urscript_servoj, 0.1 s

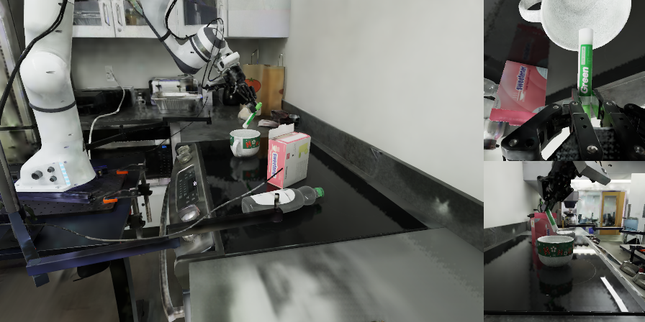R joints 17 13 1 -121 -59 142 102, 634 111 193, 46 -40 -79, 65 76 0, 17. Camera 371 -952 423, 18 91 -38, 98 -20 0
servoj([0.2916, 0.2350, 0.0094, -2.1134, -1.0219, 2.4731, 1.7880])
rq_move(205)

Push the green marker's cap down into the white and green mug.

servoj([0.3019, 0.3002, 0.0016, -2.1250, -1.1046, 2.5114, 1.8978])
rq_move(255)
